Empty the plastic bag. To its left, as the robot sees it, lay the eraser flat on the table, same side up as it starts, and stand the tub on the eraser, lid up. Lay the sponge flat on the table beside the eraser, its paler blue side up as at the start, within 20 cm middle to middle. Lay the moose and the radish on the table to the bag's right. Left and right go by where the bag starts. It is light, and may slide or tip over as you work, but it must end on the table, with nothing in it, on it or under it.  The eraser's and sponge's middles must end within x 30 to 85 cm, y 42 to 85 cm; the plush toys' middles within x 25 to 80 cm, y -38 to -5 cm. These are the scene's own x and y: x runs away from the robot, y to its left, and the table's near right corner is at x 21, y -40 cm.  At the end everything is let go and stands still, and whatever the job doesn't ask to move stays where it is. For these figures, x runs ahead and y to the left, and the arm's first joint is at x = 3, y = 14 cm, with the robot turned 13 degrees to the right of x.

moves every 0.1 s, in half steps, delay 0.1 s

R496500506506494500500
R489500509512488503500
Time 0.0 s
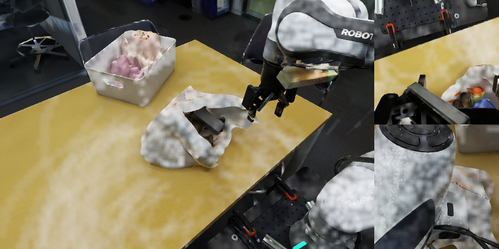C546 R556620373494598482407488465088e628554287

R478500521528476506500
R472500530540464507500
R463500539556450508500
R459500545567442511500
R457498547573436513500
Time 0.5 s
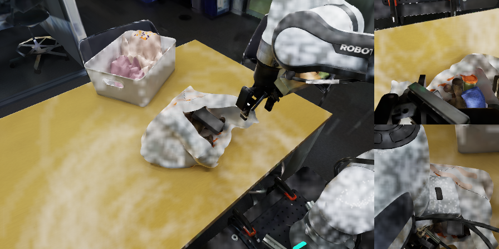C546 R549620379492600499416492447088e631556286

R457498545575434513500
R465498540567440513500
R472498532559448510500
R482498525546460507500
R489498517534470506500
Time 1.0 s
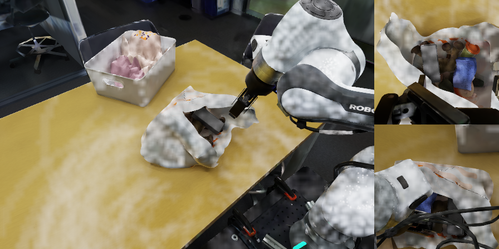C546 R540620387478592532440513421088e640563282

R497496510522482504500
R502496506514488503500
R504494504510494503500
R504494504508494501500
R504494504506496500500
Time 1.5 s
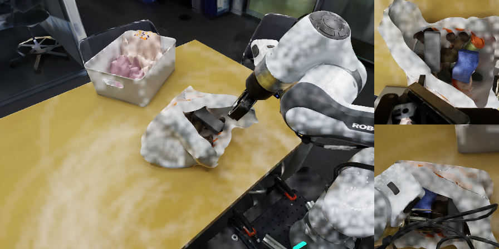C546 R539620389473588539447520418088e643566280

R504494504506496500500
R502496502
hold
hold
hold
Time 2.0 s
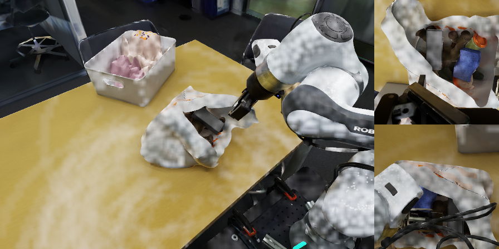C546 R539619389472587541448522418088e643567279

hold
hold
hold
hold
R494516506500500500479
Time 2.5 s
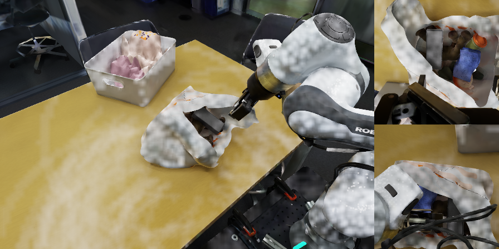C546 R539619389472587541448522417088e643567279

R489532511500500500479
R478568522500500500482
R468598532498500500492
R459632543
R452652551
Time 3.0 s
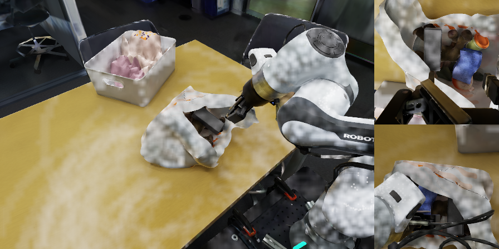C546 R536627391469585542449523417067e640563282

R452658557496504496500
R453658561496506496500
R463636570504506500500
R470618578510506505500
R481590571509506509500
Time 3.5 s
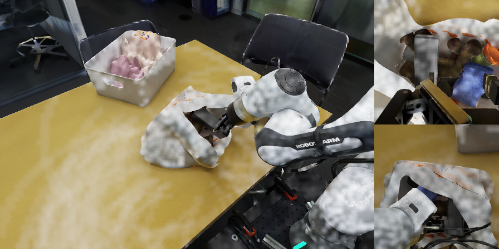C546 R529652400468584545450525417067e620547298

R488568559507506509500
R489544537502506506500
R488524523500504504500
R487508513
R487500511
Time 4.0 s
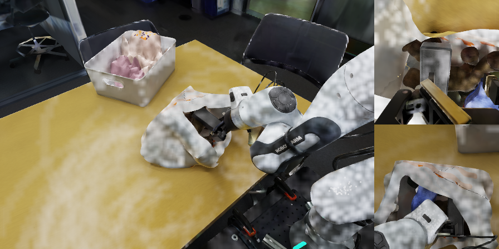C546 R529662408465580549449528419067e600542311

R489498509
R489500509
R491502507
R496504506
R498504504
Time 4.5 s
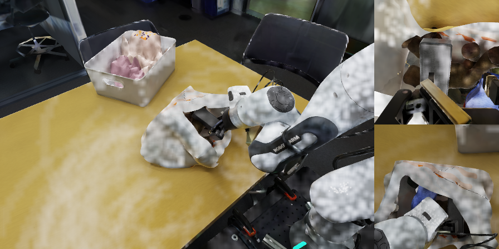C546 R527662408465580549448527419067e599542311

R500504502
hold
hold
hold
hold
